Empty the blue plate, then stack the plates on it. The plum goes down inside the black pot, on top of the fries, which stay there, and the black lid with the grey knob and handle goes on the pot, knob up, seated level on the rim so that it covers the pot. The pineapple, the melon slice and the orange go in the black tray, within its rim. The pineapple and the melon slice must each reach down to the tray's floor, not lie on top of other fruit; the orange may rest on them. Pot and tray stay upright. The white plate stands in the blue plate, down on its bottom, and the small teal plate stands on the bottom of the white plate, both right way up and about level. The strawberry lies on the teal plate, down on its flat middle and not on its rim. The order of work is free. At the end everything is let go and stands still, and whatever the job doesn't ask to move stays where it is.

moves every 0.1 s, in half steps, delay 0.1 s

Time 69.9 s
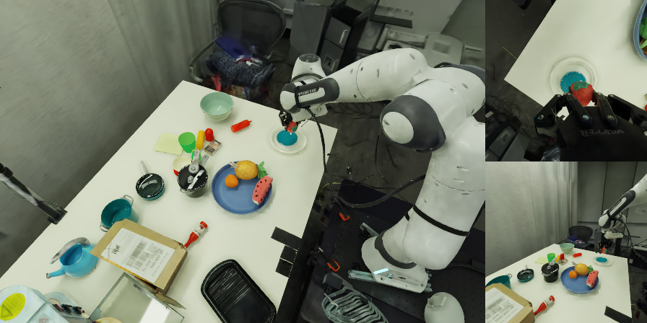C555 R554712441499600499404499471043e596587345

R490564535502512498490
R489556533502510498490
R485544531504506498490
R481534528504504498490
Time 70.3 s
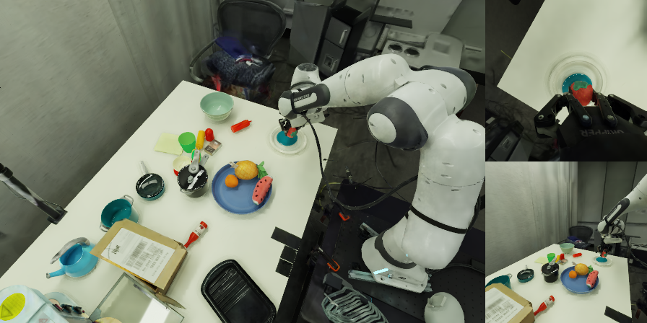C555 R556722442500600498403499475043e592592349

R479528526
R479522524
R481518524
R481516524
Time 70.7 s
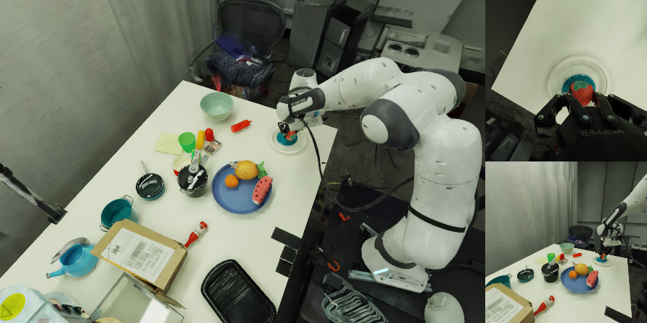C555 R556727442500600499403500476043e590594351

R481516524
R481516524
R481512524
R481506524
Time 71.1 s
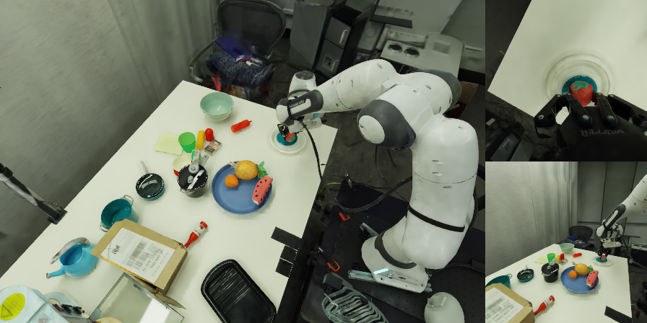C555 R556730442500600499403500476043e590595352

R481502524
R481498524
R482498522
R484498518
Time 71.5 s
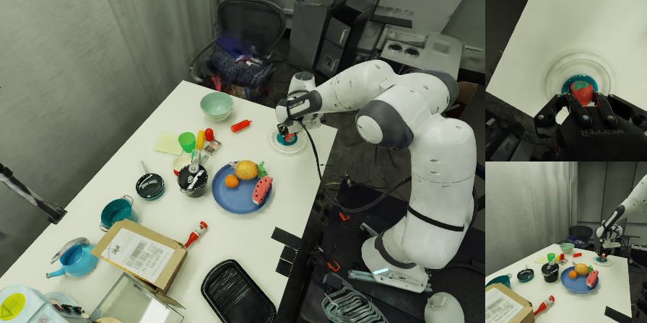C555 R555730443500600499403500476043e589596353

R489500513
R495502506
hold
hold
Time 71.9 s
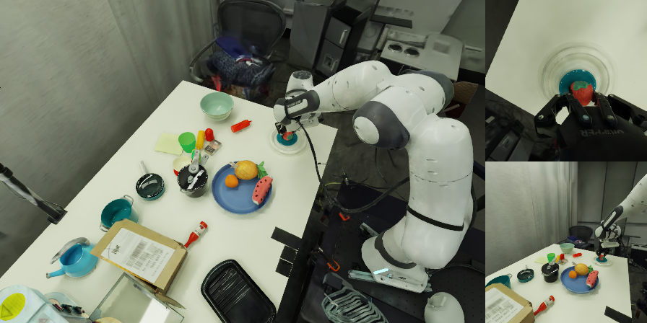C555 R553730446500600501403500476043e588597354

R500498496
R500496496
R500496496
R500496496
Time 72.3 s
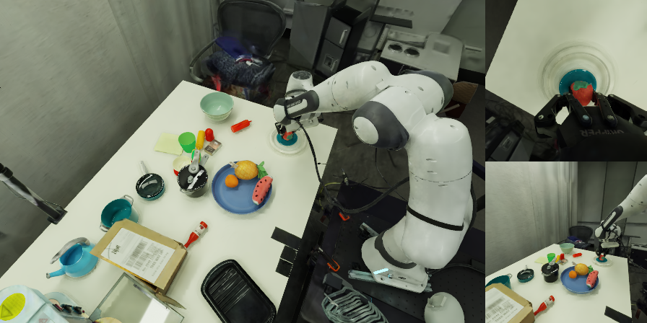C555 R553731446500600501403500476043e588597354

R500496496
R500496496
R502496496
R502498496
R502498496
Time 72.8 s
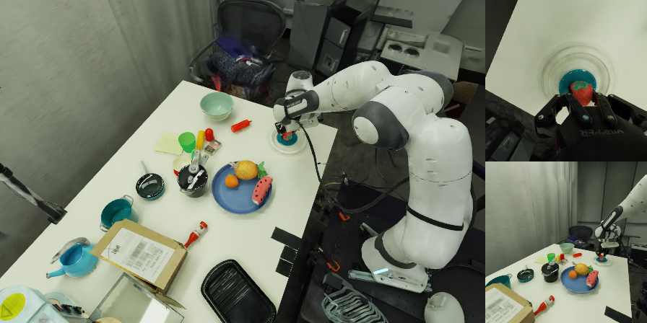C555 R553731446500600500403500477043e588597354

R502496496
R502496498
R502496498
hold
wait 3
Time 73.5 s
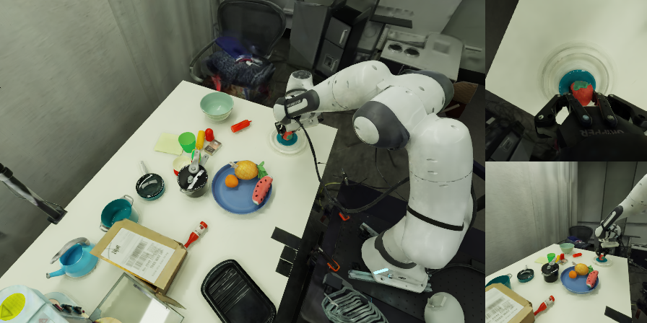C555 R553730445500600500403500477043e588597354

hold
R502502498500500500519
R502502498500500500519
R502502498500500500519
R502502498500500500512
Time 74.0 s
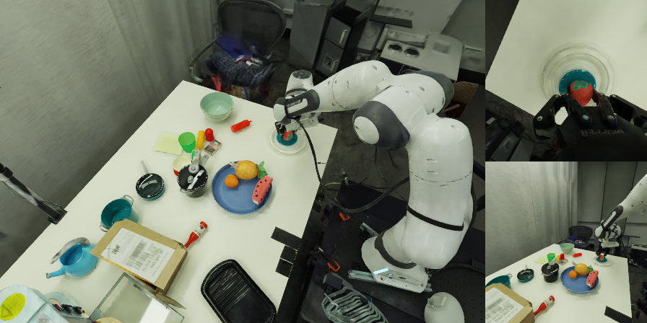C555 R553730445500600500403500477055e588597354

hold
hold
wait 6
R498478500
R498456500
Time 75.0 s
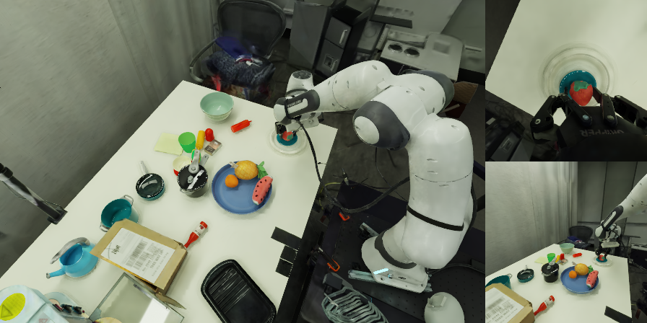C555 R554730445500600500403500477062e589597354

R498420496500506500512
R499394490498512500512
R486384458498522498509
R473384427498530498500
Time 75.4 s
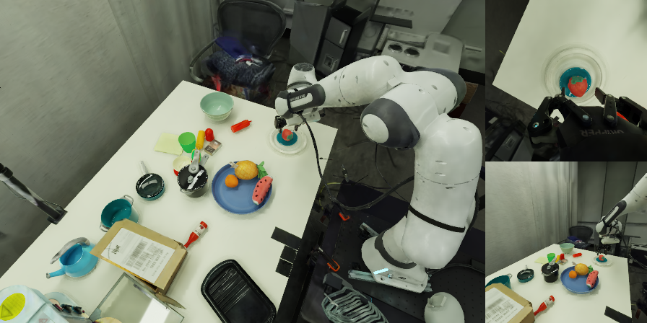C555 R553720445499600500402499480074e592593350

R462418402498532498500
R459452391498530498500
R465478392498530498500
R480494422498522496500
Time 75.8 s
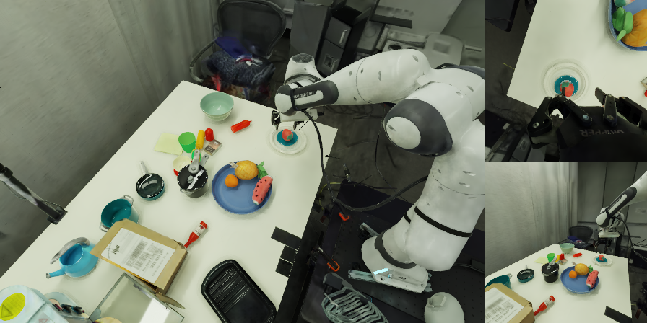C555 R546707433499600500400499494074e596585341

R481498428500522498500
R477498429502524498500
R470496423504526498500
R472496439504520500500
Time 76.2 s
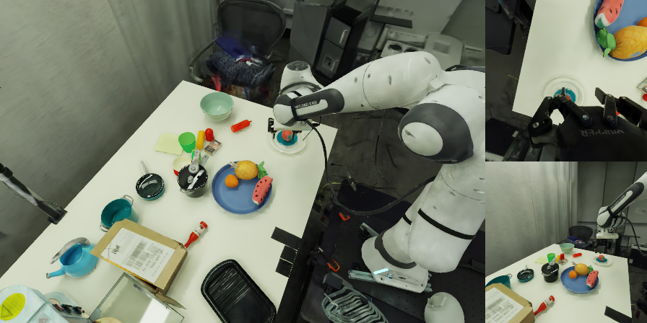C555 R542706421500600498400500505074e599582335

R469496434504520500500
R469496432504522500500
R464496424504526500500
R468496438504520502500
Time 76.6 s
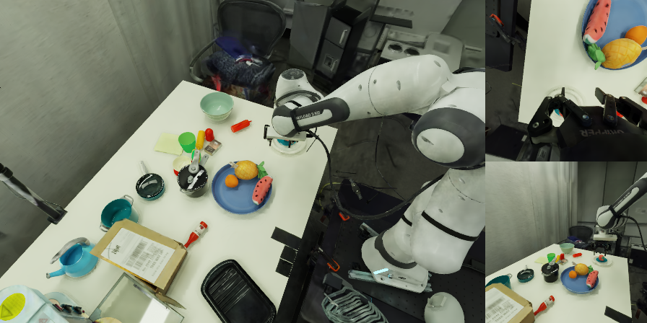C555 R538706410501600498401501516074e601579331

R464496436504522502500
R465496432504524502500
R460496423504526502500
R464496438504520502500
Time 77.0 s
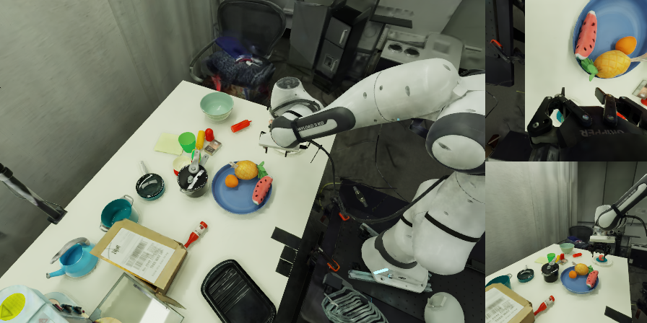C555 R533706400501600498404501526074e603578327

R462498436504520502500
R463500434504522502500
R461502428504524502500
R464502438504520502500
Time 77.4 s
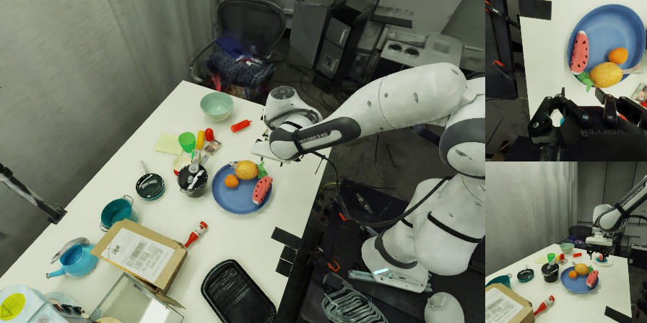C555 R528705389501600498407501536074e605577324

R468504444504518502500
R472506455504516502500
R474506461502514502500
R477506466502512502500
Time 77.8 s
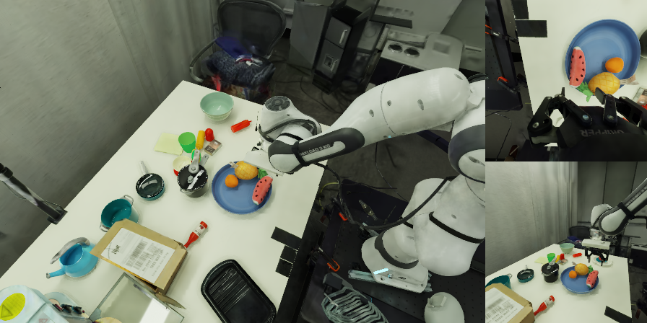C555 R524706380501600499410501543074e606576322

R479506472502510502500
R480506478502508502500
R482504482504508502500
R482504484504506502500
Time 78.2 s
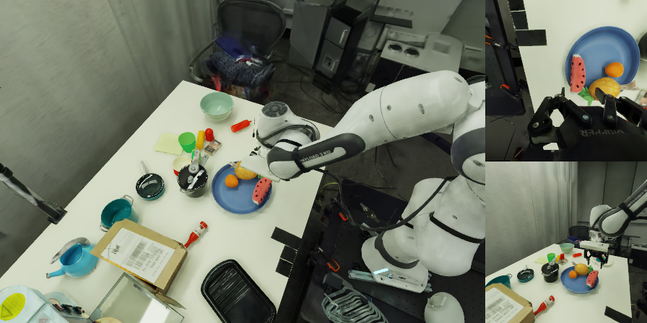C555 R523707375501600499412501547074e605576321

R482504484502506502500
R482504482502506502500
R483502486502506502500
R485502492
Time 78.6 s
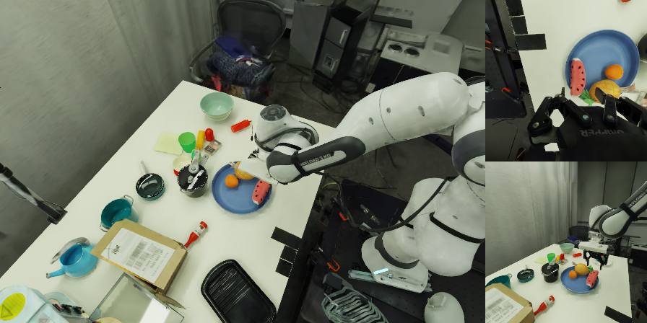C555 R521707372501600499413501549074e605576321

R488502497
R490502499
R490502499
R490502501
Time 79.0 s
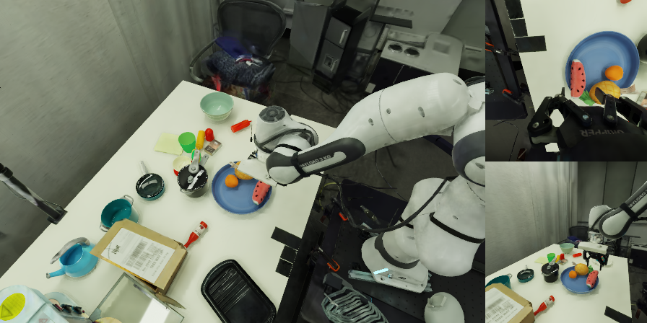C555 R521707372501600499413501550074e605576321

R490502501
R494502501
R498502502
R500502504
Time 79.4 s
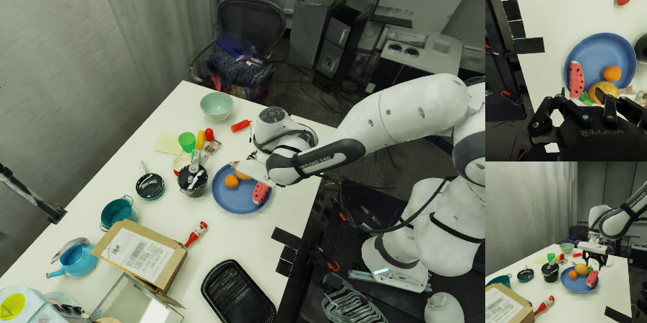C555 R520707371500600500414500550074e605576321

R500502504
R500502504
hold
hold
